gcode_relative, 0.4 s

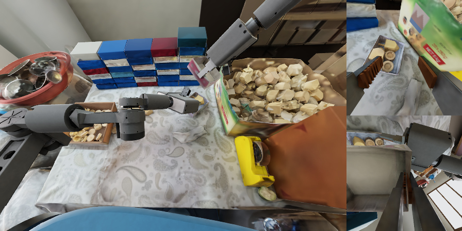R 541 -31 274, -8 60 -80, -76 48 44, 2. L 540 -14 122, 53 -56 -64, -50 -81 30, 53. Base. Head 7 60. Camera 226 9 541, 49 11 -86, 13 -99 -5

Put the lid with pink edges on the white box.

T1 G91 G1 X-0.5 Y4.0 Z-29.8 A0.1 B-0.1 C0.2 S0.0
T2 G91 G1 X2.7 Y41.1 Z41.2 A-28.0 B6.7 C14.6 S53.5
M100 (base) 0.0 0.0 0.2
